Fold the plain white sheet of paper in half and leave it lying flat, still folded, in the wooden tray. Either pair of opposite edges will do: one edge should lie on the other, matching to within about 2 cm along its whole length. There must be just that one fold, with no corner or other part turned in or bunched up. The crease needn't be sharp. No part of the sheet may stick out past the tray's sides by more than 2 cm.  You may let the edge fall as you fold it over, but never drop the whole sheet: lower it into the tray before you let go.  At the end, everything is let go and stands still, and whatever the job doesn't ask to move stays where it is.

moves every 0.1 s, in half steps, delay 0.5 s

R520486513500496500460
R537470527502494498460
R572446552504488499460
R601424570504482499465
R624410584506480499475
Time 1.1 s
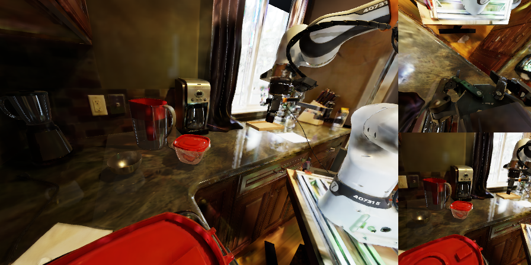C522 R577547383486598483462479410085e680462320

R637406591506478499485
R645414593506476499495
R647422593506474499500
R648434596507474497500
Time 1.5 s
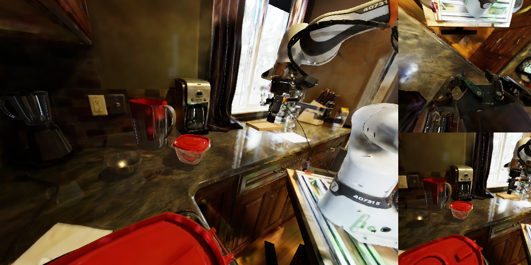C522 R581544386488598484464481409057e681463319

R648442598507472497500
R649452600505472497500
R651462600505472497500
R653474603505474495500
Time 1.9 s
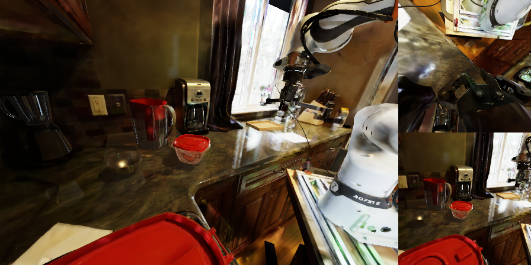C522 R600533400490599486474484405037e684466317

R652484605503474495500
R650494606504474493500
R650500608504472493500
R642522606504472493500
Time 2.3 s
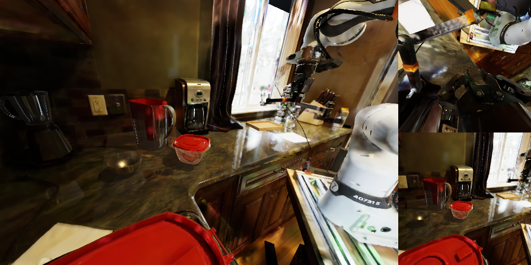C522 R622526414491599490486488402037e686467317

R634542605504472493500
R617578597505472495500
R603606587505474495500
R587628575507474495500
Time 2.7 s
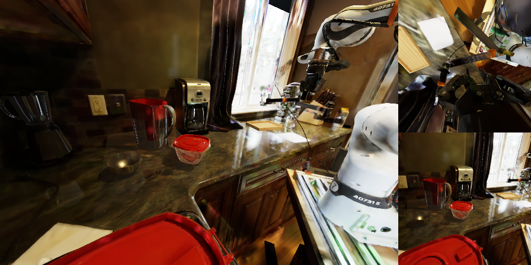C522 R644525429493599493497493400037e687467321

R575642567507474495500
R557648554509474496500
R545650543509474496500
R530632531507476497500
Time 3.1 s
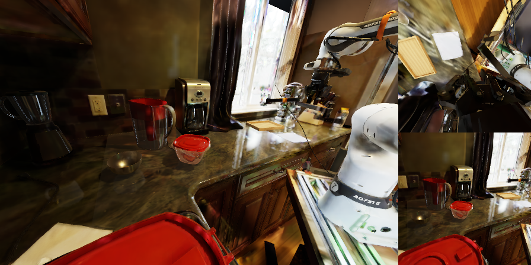C522 R664534442496600494510495401037e689467328

R519612525506480499500
R508568520506486501500
R500534516506490501500
R496512516505492503500
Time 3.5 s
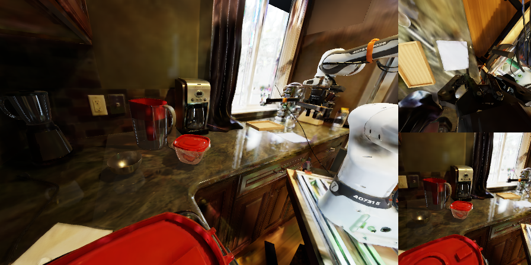C522 R676555451499600497521497402037e693470335

R497504514503494503500
R499502514503496503500
R499502512503496503500
R499504512
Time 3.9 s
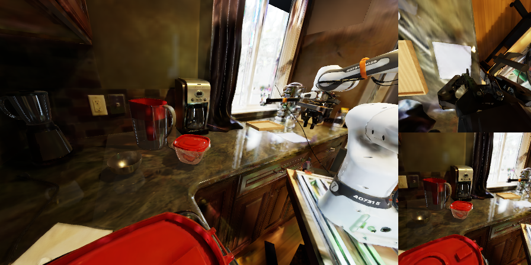C522 R679571453501600498528498404037e695473339

R500504510
R501502506
R501500504
R501496504
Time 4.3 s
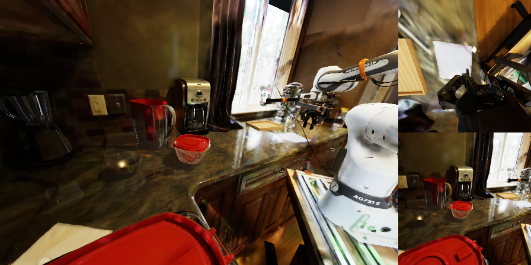C522 R679571453501600499530498405037e696473340

R502496502
hold
hold
hold
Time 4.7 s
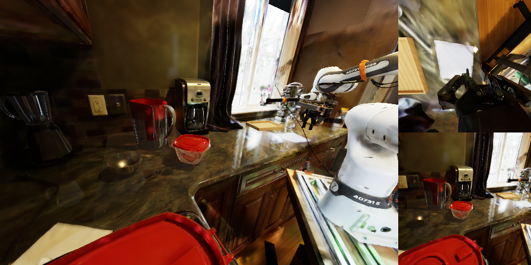C522 R679572454500600500531500405037e697474340

R503500497
R503500497
R503500497
R503500497
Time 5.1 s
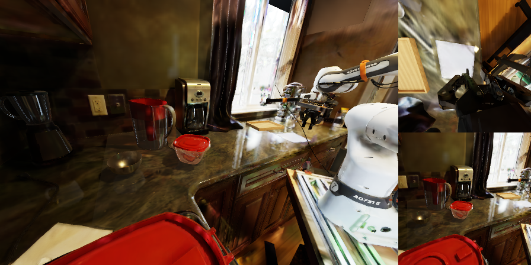C522 R679572455499600500531501405037e697475340

R503500497
R503500497
R503500497
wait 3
R503526495
R505554489
R503586488
R496606491
R489604495
R484592500
R478566505505504503500
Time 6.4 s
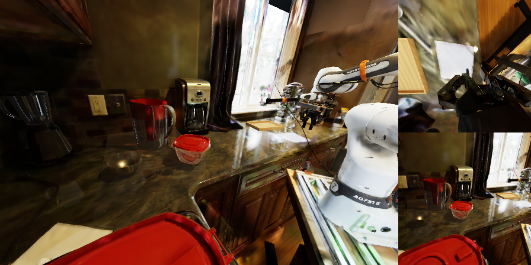C522 R680573454499600499531499405037e697475340

R478548507507504504500
R477528509507504504500
R480516508507504506500
R480510508507504506500
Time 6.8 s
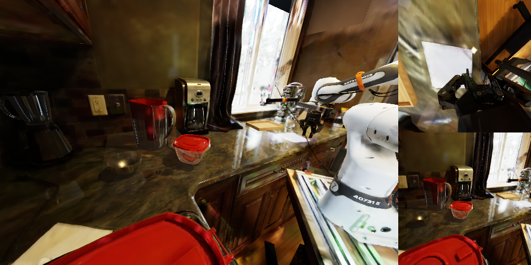C522 R682587452501600497532497405037e699477343

R480508508507504506500
R480508508507504506500
R480508506507504506500
R481508504505504505500
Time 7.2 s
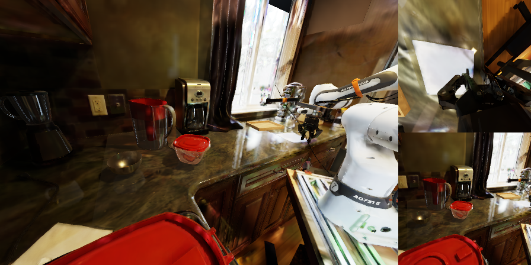C522 R682594452502600497533496406037e700479346

R485506501503504505500
R492502500
R494502499
R497502497
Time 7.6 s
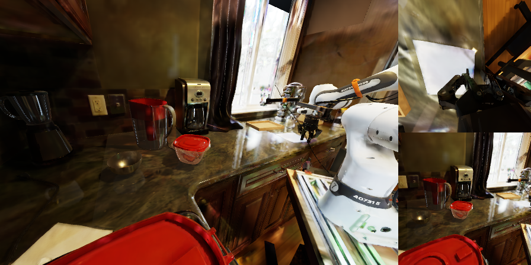C522 R682594453502600498533497405037e700479346

R499502496
R499502496
R499500496
R499502496500498500463
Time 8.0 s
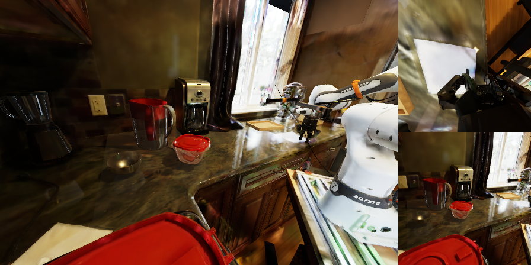C522 R680594453500600500531499405037e701480346

R499502496500498500463
R499502494498498500465
R503504488496500499475
R502504490496500499485
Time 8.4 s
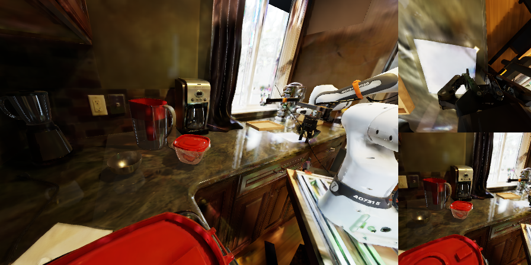C522 R680595453500600500530500405037e701480346

R501504496498498500491
R501504496498498500491
R501502496498498500491
R500482502
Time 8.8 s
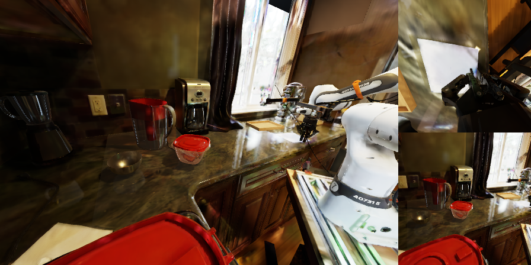C522 R679594454499600501531501405012e701480346

R498460508
R494430519
R491402529
R494372546
R496356554
R494344560
